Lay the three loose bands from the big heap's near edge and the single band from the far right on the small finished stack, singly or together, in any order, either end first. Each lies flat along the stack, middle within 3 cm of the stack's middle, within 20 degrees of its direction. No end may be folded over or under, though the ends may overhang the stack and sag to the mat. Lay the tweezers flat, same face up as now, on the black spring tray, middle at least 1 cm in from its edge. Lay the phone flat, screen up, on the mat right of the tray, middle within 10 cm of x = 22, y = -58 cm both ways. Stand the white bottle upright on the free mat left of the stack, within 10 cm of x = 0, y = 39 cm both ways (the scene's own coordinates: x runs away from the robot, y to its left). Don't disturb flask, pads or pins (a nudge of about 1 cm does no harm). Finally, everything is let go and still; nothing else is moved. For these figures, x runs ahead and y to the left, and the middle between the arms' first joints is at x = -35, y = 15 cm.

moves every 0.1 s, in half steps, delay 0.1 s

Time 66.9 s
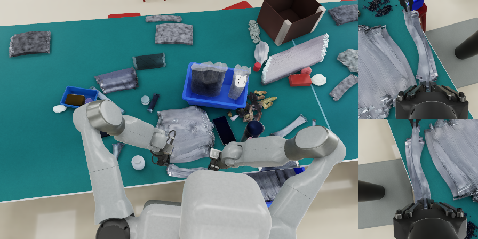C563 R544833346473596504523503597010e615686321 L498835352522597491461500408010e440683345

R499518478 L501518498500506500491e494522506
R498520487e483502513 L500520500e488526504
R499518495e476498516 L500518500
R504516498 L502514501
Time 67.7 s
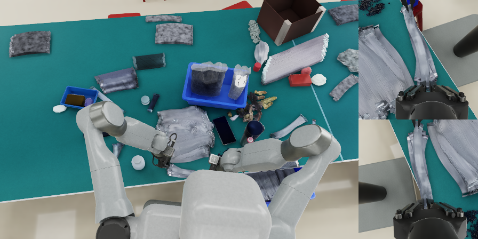C563 R544838342474596504527503596010e613688324 L498840351521597490457500410010e440688346

R501510498 L502510501e490516501
R501506498e489498507 L502506501
Re490496506
hold
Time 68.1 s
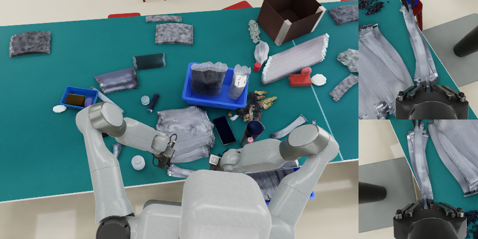C563 R545840341473596504527503596010e612689325 L498842351521597490457500410010e439690347

hold
hold
R499500502500500500514 L500500500500500500514
R499500502500500500511 L500500500500500500511
R500500500500500500509 L500500500500500500508
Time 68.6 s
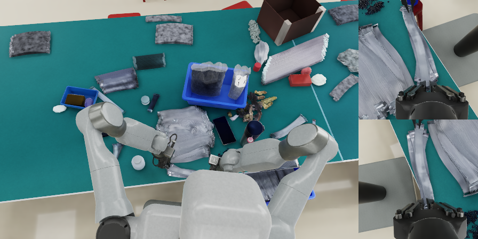C563 R545840342474596504527503596015e611689325 L498842351521597490457500410015e439690347

hold
hold
hold
hold
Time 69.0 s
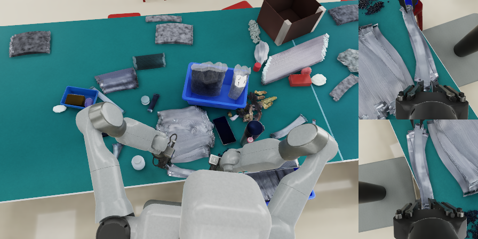C563 R545840342474596504527503596020e611688325 L498842351521597490457500410019e439689346

R498470499 L500470500
R498440499 L500440500
R496454502 L503454502
R495482504 L504484498
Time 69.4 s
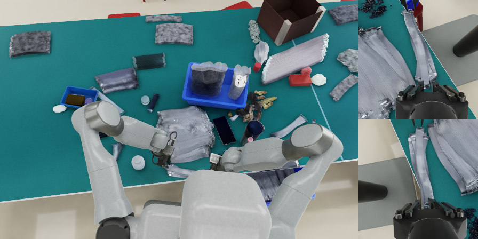C563 R545834341474597504527503596020e612684323 L498835351521597490457500410019e438685345

L501498494
hold
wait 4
R530500504500500500508 L496486500
R560500505500500500508 L490472501
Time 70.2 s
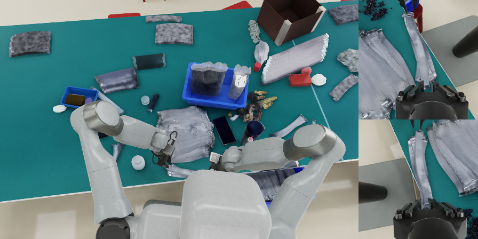C563 R545832341473596504526503596021e613683321 L498834351521597490457500410019e437683344

R580500510499502497506 L487466502
R558500512 L491476499
R559500514 L488478500
R568500510 L481474500
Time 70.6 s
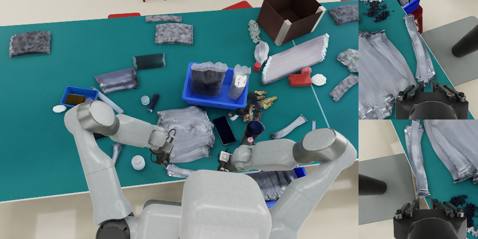C563 R556832342474596503526504597028e619680316 L497828351521597490457500410019e435679342

R582502514 L479472504
R560500513 L486482501
R561500511502502497500 L481486500499494497500
R568500510 L474484501500490496500
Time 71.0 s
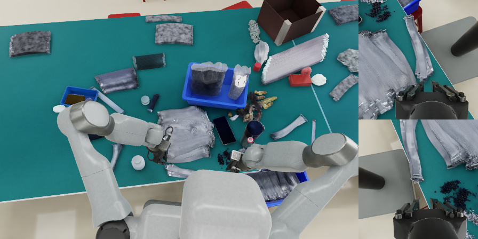C563 R569832343474597503526504597028e623678311 L493823352522597490458500409019e431675339

R581502513 L470484503500488496500
R559500510 L481490500499492497500
R559500510 L477490503499492497500
R568500510499500497500 L473484502499490495500
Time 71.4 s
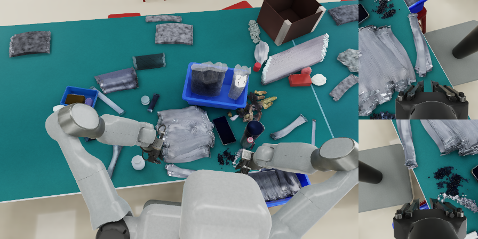C563 R581832344475597503525503597028e627677306 L489820352525596492464501407019e425673335

R585502514 L466482503499490495500
R558500512 L476490502499494497500
R560502513 L477490503499494497500
R567502517 L471486501499492497500
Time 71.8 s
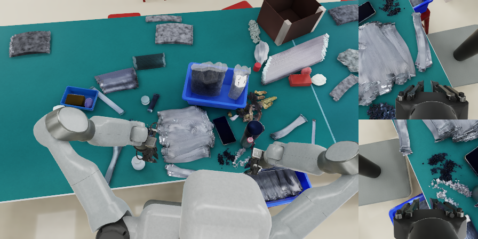C563 R593832346476597503525504597028e629677303 L484817353529596493470502405019e418672330

R583502521501500498500 L465484505499488497500
R561502515e521512480 L478488501499492497500
R559504521500500496500e518516485 L478488501499494497500
R561504530500498496500 L471486501498492496500
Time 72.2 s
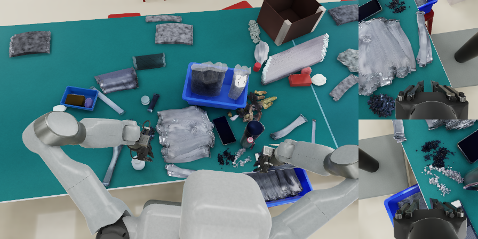C563 R605833349476597502524504597028e632678300 L478814354531595494476502403019e413670325

R572506536501496494500 L465484505500490496500
R553506525 L475490506501492498500
R549506527499496495500 L477488503499492497500
R556508536498494492500e498522515 L471486501499492495500
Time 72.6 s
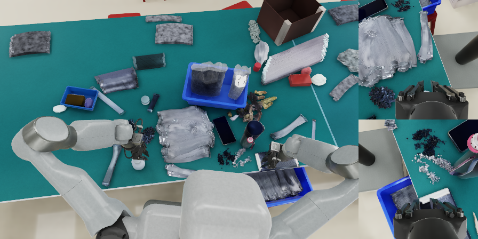C563 R616833354479598502522503597028e633681301 L473812355533594496482502402019e407670320

R566508549502492489500e497526521 L465484505499490495500
R545508534501496494500 L475490506501492498500
R545510534500496493500 L477488507501492498500
R547510547500492493500 L472486504499490497500
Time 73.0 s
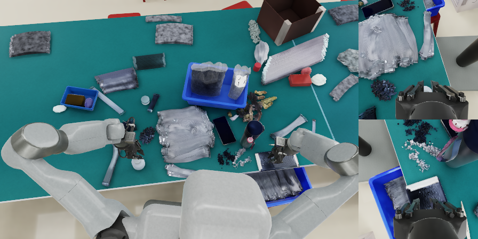C563 R626835361483599501519503598028e632684304 L468809356536593497488502401019e402669314

R556510554499490490500 L466484506499490495500
R540508538500494493500 L475488506499492497500
R539508540500494493500 L473488507501492498500
R547510547498492492500 L469484505499490497500
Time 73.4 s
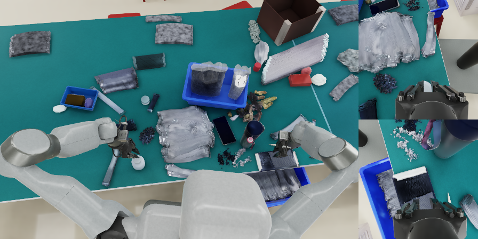C563 R635836369488599499514502599028e629689310 L463806356539592499494502400019e398669309

R553510555499492490500 L467486504499490497500
R539510540500494493500 L475490506499492497500
R532508533500494496500 L479490504499494497500
R528508531500494496500 L480490507501494498500
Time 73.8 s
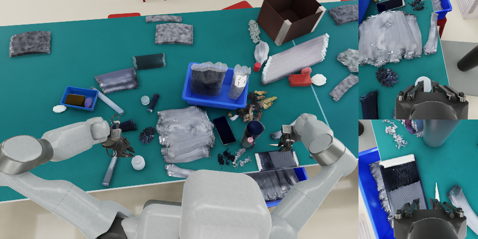C563 R643838377492600498509503600028e626695316 L458803357541591500499501400019e395668303

R528506531501496494500 L483492506501494498500
R521506524 L485494502
R517504519499498497500 L486496503499496497500
R514504515499496497500 L488496504
